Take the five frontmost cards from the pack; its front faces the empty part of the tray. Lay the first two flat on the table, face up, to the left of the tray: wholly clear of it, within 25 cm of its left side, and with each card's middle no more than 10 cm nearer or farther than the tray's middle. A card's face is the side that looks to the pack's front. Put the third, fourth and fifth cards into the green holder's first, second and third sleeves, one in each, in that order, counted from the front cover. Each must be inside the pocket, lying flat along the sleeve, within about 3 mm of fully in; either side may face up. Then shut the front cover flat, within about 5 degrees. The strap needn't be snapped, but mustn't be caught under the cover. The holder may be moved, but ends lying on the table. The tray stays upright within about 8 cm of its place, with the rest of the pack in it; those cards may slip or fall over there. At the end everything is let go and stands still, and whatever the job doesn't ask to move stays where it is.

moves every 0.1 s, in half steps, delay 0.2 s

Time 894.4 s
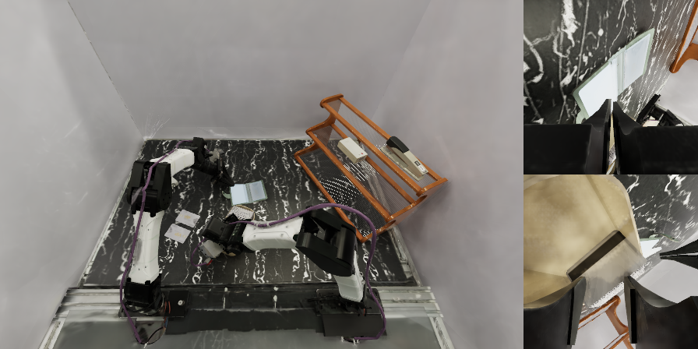C553 R469693339475579555442442557043 L467696386573568507567426510000

R497486482
R495478482
R495478484
R495478486
R495478490
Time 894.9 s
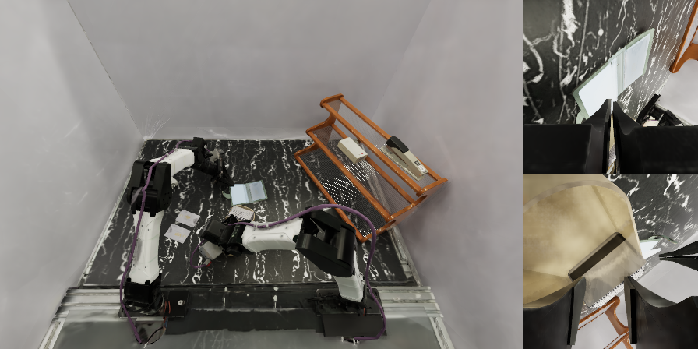C553 R468693338475580555441442557043 L467696386573568507567426510000

R495480492
R498480494
R498482496
R498482500
R498482504504502504500
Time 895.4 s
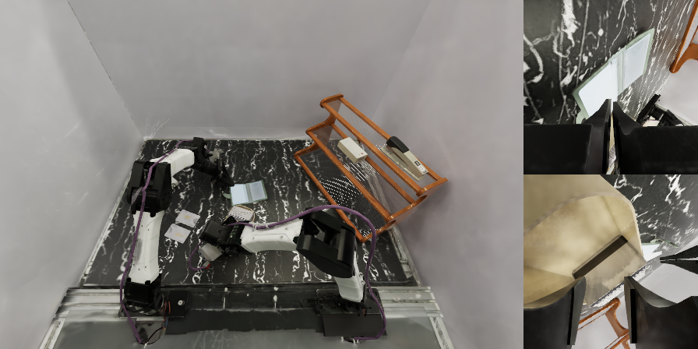C553 R468693336475581552440445558043 L467696386573568507567426510000

R494482506506502504500
R495484508506502506500
R495484508506502506500
R497484508506502504500
R495484508506500504500
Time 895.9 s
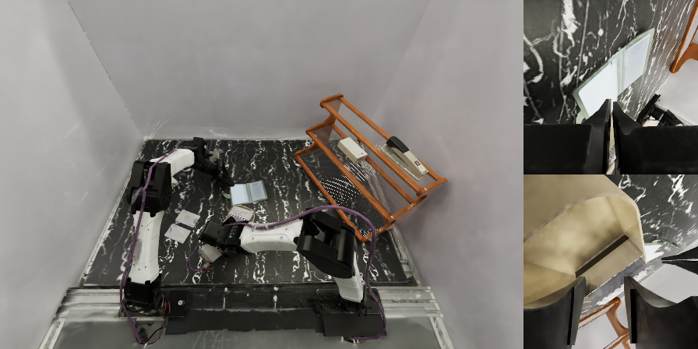C553 R468693335476582552439446558043 L467696386573568507567426510000

R494486506504500506500
R494488504504500506500
R494488502
R496490502
R498496500
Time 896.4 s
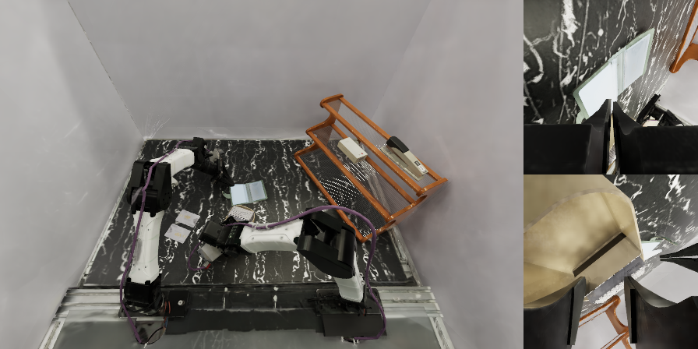C553 R468692336476581554440444558043 L467696386573568507567426510000

hold
R502504498
R504506498
R504506498
R504506498
